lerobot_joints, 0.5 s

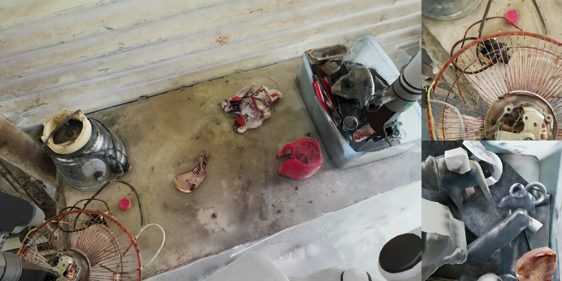R joints 28 24 -122 -77 -66 -86 273, 257 -470 164, 0 0 -100, -100 9 0, 32. L joints -49 -38 103 98 70 105 -176, 268 304 208, 1 -1 -100, -71 -71 0, 8. Camera 106 39 864, 39 -19 -90, -44 -90 0
{"right_j1.pos": 28.0, "right_j2.pos": 24.5, "right_j3.pos": -121.6, "right_j4.pos": -77.0, "right_j5.pos": -65.6, "right_j6.pos": -86.5, "right_j7.pos": 272.6, "right_grip.pos": 52, "left_j1.pos": -48.6, "left_j2.pos": -37.6, "left_j3.pos": 103.4, "left_j4.pos": 98.4, "left_j5.pos": 70.0, "left_j6.pos": 105.4, "left_j7.pos": -176.4, "left_grip.pos": 12}

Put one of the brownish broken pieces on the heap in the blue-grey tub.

{"right_j1.pos": 26.8, "right_j2.pos": 26.0, "right_j3.pos": -122.3, "right_j4.pos": -76.2, "right_j5.pos": -66.8, "right_j6.pos": -84.8, "right_j7.pos": 271.3, "right_grip.pos": 0, "left_j1.pos": -48.6, "left_j2.pos": -37.6, "left_j3.pos": 103.4, "left_j4.pos": 98.4, "left_j5.pos": 70.0, "left_j6.pos": 105.4, "left_j7.pos": -176.4, "left_grip.pos": 0}
